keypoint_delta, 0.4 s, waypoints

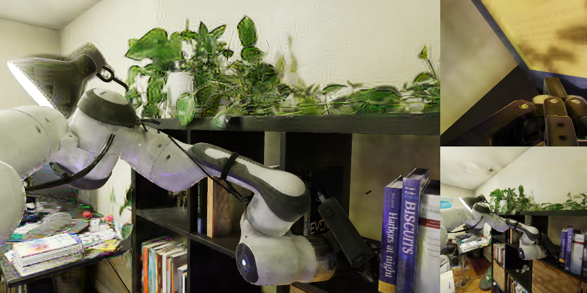R 368 280 647, 93 9 35, 24 57 -78, 0. Camera 346, 0 7 100, 100 -1 0

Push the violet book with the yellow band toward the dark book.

R501503502501503498501503498
